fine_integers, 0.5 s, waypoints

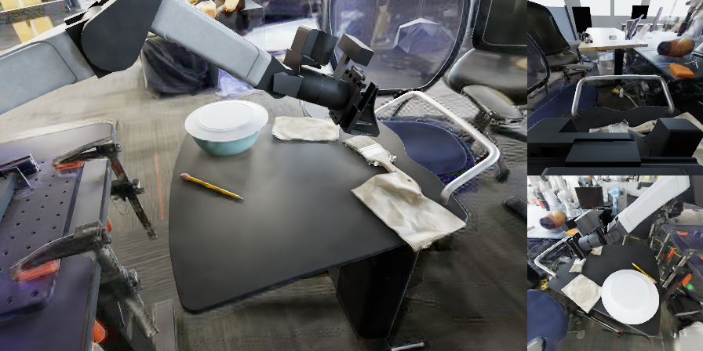R 700 65 71, 90 -17 -41, -19 -98 1, 49. Camera 338 -426 422, 20 76 -62, 95 -31 -7
70017,6541,7137,25391,-2322,16433,4949

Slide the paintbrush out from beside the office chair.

71154,6801,3937,25543,-2172,16167,5026
